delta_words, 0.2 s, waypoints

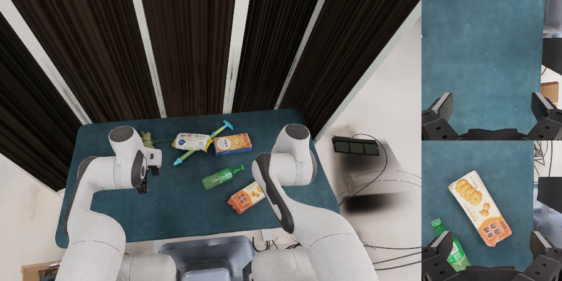R 255 909 423, 0 100 2, 3 2 -100, 85. L -251 907 407, 1 100 1, 6 0 -100, 85. Camera 1212, 0 83 55, 100 -1 0

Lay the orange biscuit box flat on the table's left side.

R right 20 down 40 away 30 ccw 7 close 18 L right 90 down 30 near 10 ccw 6 close 18
